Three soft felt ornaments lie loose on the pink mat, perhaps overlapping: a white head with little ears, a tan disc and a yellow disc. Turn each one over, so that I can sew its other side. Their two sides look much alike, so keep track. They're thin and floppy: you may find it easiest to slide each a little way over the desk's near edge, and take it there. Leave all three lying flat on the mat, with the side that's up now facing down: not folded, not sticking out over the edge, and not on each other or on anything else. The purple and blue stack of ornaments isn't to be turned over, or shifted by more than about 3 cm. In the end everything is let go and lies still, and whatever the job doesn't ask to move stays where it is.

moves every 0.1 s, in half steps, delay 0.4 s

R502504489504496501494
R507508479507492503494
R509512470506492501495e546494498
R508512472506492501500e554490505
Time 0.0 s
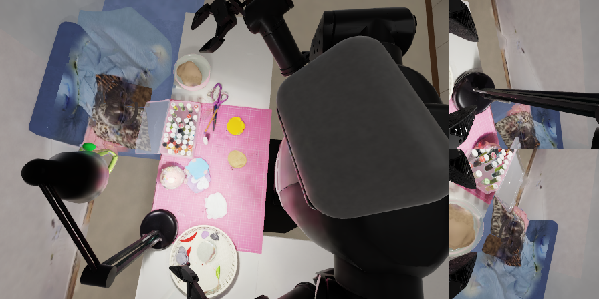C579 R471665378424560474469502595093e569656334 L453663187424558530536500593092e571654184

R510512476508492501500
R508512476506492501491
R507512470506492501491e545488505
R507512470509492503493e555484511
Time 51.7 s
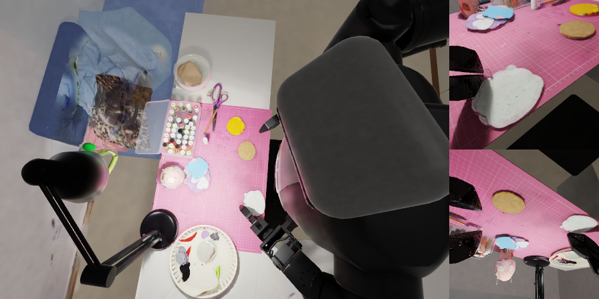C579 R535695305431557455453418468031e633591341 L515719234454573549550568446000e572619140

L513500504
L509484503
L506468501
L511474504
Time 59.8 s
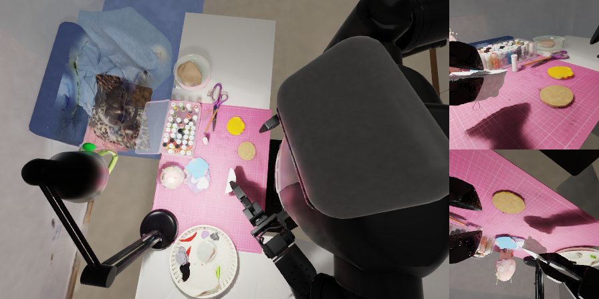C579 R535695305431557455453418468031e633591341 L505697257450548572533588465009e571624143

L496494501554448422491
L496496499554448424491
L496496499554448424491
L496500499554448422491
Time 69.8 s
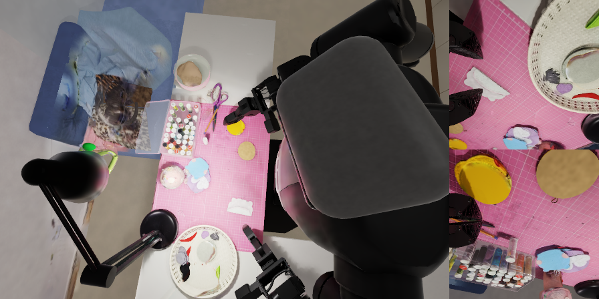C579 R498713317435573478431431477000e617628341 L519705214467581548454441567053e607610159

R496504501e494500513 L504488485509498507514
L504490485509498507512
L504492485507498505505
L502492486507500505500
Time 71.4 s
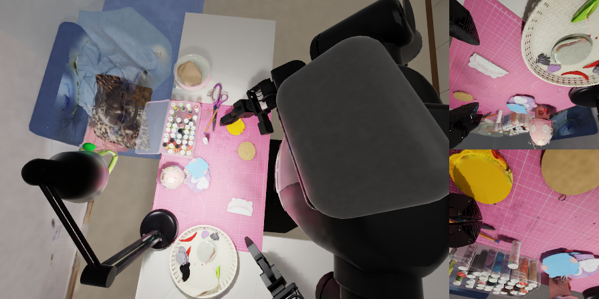C579 R495716318436574479430432477000e614631342 L519696208455562564464422551085e609602157

L503496493
L503500493
L504502497
hold
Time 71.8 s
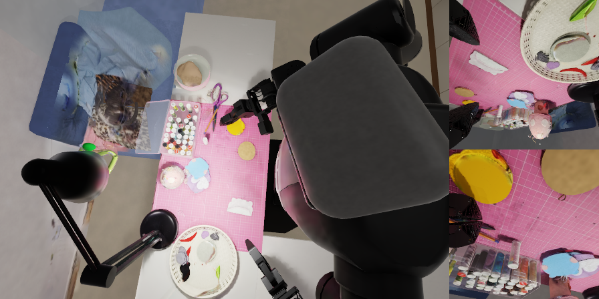C579 R495716318436574479430432477000e614631342 L519694207453558567467418547085e609602157

hold
hold
hold
hold
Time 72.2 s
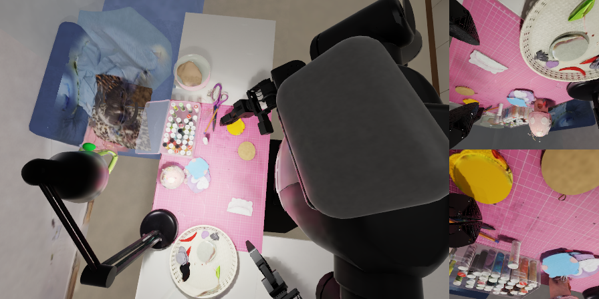C579 R495716318436574479430432477000e614631342 L519694206454558567467418547085e609601157

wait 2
R500512500
R500524500
R500522502
R502512500
R504506499
R516504497
R528502495
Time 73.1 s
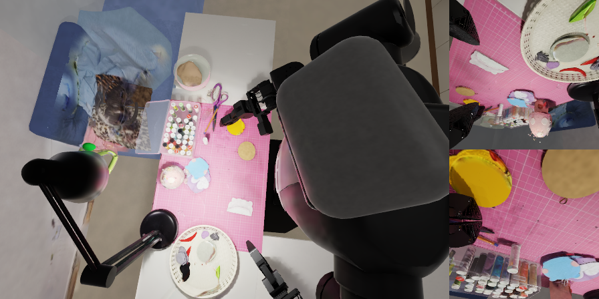C579 R495719318436574479430432477000e613632342 L520694206454558567467418547085e609601157

R534502494
R534502498
R534502498
R534502498
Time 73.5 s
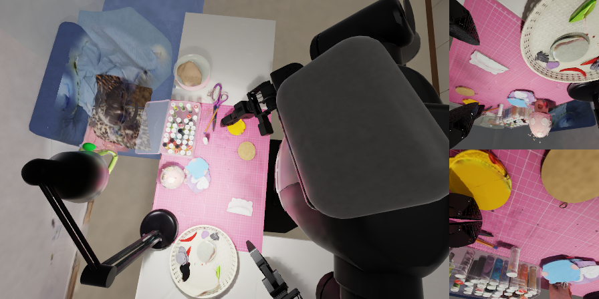C579 R497720318435573479430432477000e614631342 L520694206454558567467418547085e609601157

R526502500
R526502500e511480506
R530502499e513478506
R537502494
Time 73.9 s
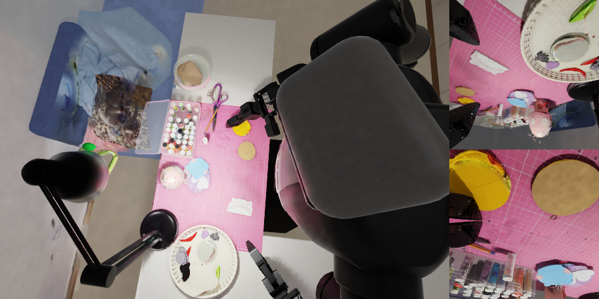C579 R502720317435573479430432477000e618627341 L520694206454558567467418547085e609601157

R536502494
R536502496
R534502496
R528504497
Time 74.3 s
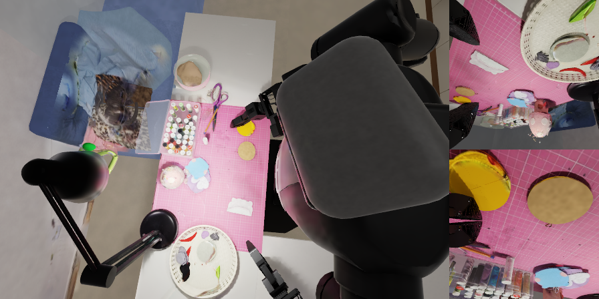C579 R508720317435573479430432477000e621623341 L520694206454558567467418547085e609601157

R528502499
R532502499
R536504498
R534504498
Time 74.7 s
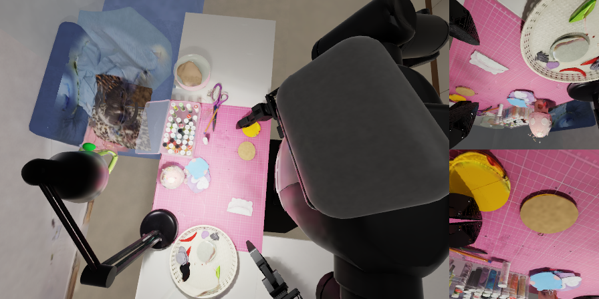C579 R513720316435573479431432477000e623619341 L520694206454558567467418547085e609601157

R536504498
R536504498
R530504499e507480507
R530504499e505480507
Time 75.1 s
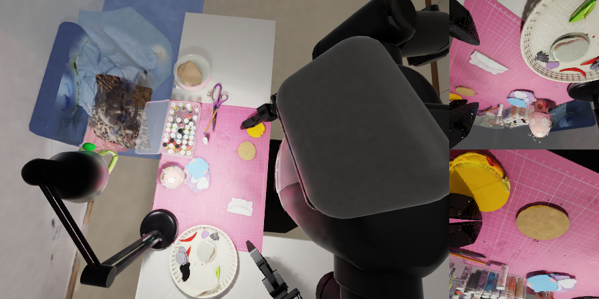C579 R518720315435573479431432477000e625616340 L520694206454558567467418547085e609601157

R532504495
R526504496
R516488499
R510470500
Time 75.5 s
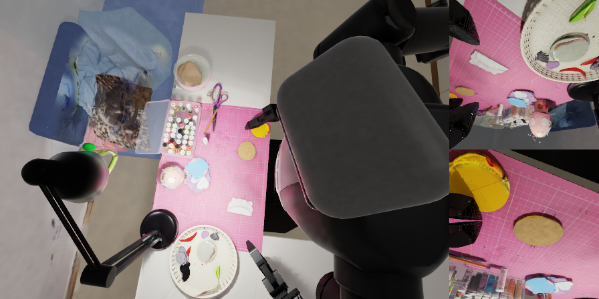C579 R523720315435573480431431478000e627612340 L520694206454558567467418547085e609601157

R508474501
R512488500
R514496500
R510496500
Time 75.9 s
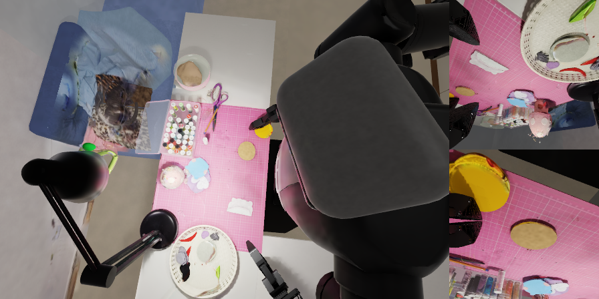C579 R527717314435573479430432477000e629608341 L520694206454558567467418547085e609601157

R508496501
R508496501
R510496500
R510496500
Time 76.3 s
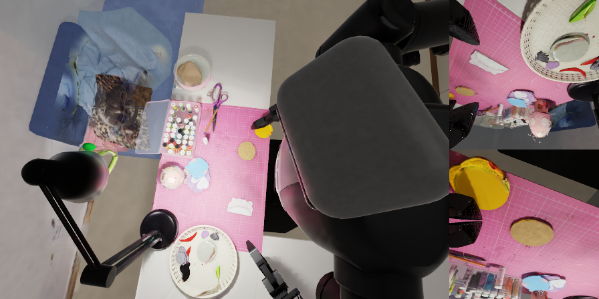C579 R529716314436574479430432477000e630605341 L520694206454558567467418547085e609601157

R510496500
R508496501
R508496501
R508496501
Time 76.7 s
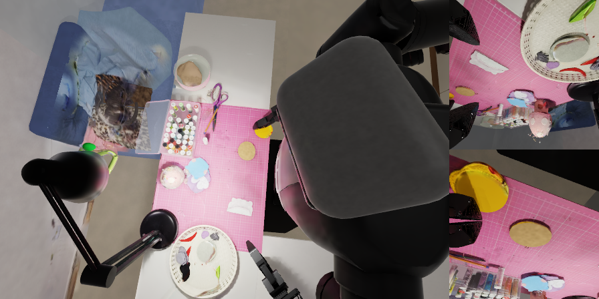C579 R531715314436574479430432477000e630604340 L520694206454558567467418547085e609601157

R511496502
R509496503
R504498501
hold
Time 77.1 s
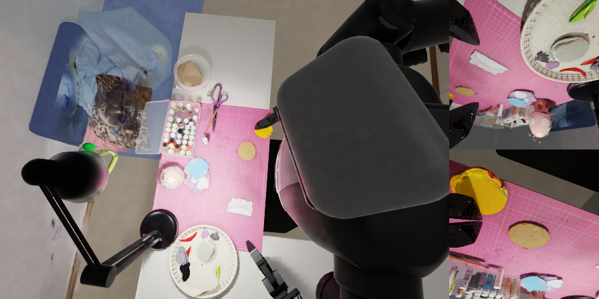C579 R532715314436574479430432477000e631602340 L520694206454558567467418547085e609601157

hold
hold
R511496502499502506514
R521494505496502513512
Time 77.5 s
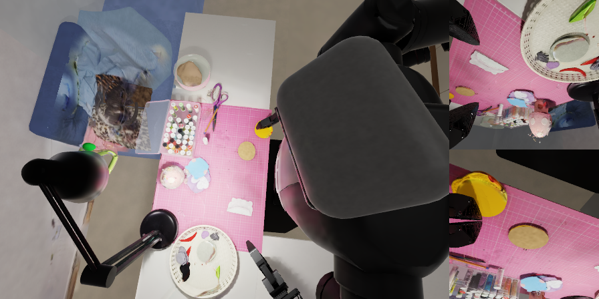C579 R534715314436574479430432477000e631601340 L520694206454558567467418547085e609601157

R535500506496500511510
R536500508498500511500
R525502504499500506500
R525504504497500507513
R527498504496500513513
R537500504496500513510
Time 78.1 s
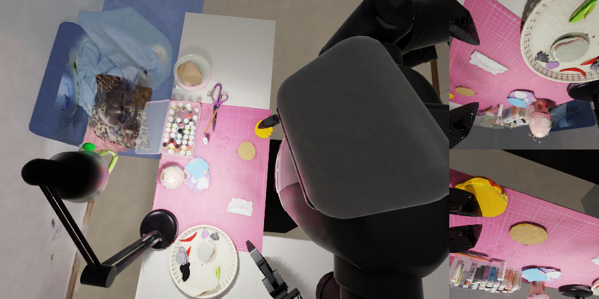C579 R537713314429567478437425480011e632598339 L520694206454558567467418547085e609601157

R535500504496502513500e499496508
R527502504497500509500e498500511
R529504501495498509514
R529502503494500515513
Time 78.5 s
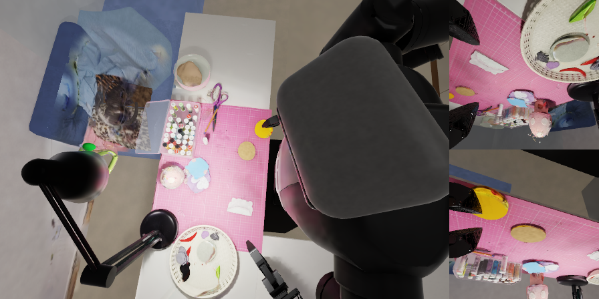C579 R542711315422558476445419482023e632597339 L520694206454558567467418547085e609601157

R533506505494500515510
R529506503494500515500
R523516502494500515509
R516526501494500515508
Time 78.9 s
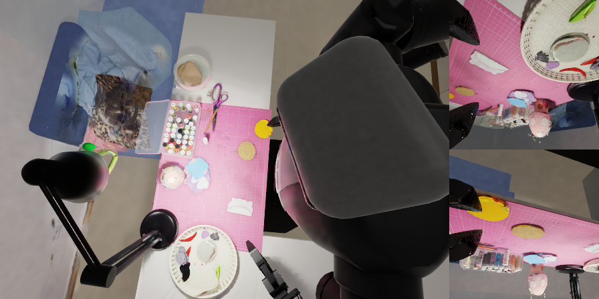C579 R547711316417549474453413485034e632598340 L520694206454558567467418547085e609601157

R512530502495502517506
R510526500496502515500
R499526496498500511500
R487522496497500509500e481540507
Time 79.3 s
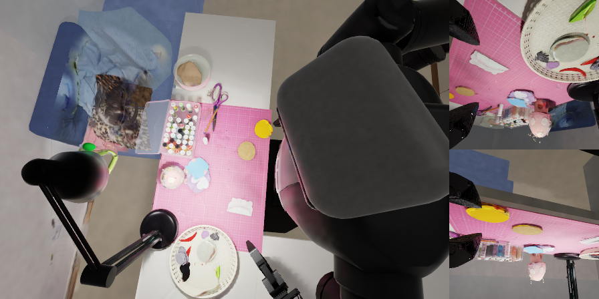C579 R552712317412539473463408488041e631603339 L520694206454558567467418547085e609601157

R483518497497500507500e481536507
R487516494497498507500
R491510497
R489506496
